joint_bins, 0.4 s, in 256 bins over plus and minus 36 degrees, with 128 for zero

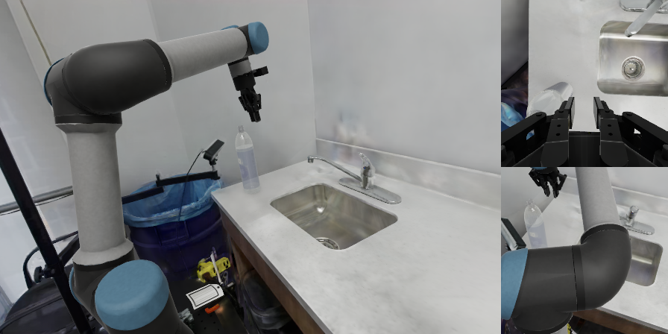R joints -155 -76 67 -89 -94 25, 515 367 323, 15 -1 -99, -1 -100 1, 24. Camera 71 -441 452, 41 85 -33, 86 -48 -16

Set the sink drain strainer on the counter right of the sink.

78 120 179 99 136 82 73
